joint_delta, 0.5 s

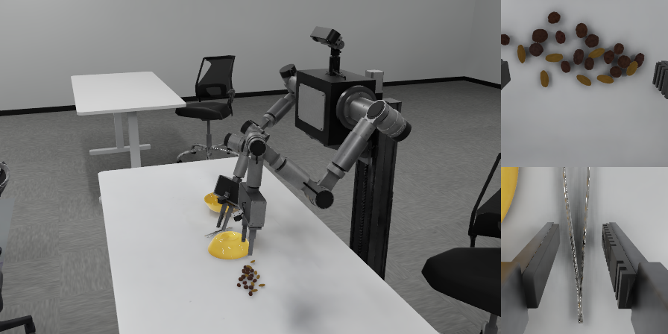R joints 153 -116 -134 -42 17 81 29, 472 68 26, 39 14 -91, 34 -94 0, 24. L joints -128 -89 102 -95 -9 125 -8, 489 399 123, 11 1 -99, -11 -99 -2, 80. Camera 940 1680 869, -32 -88 -34, -94 34 0

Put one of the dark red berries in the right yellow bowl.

R511499538465482546486501 L500500500500500500500501
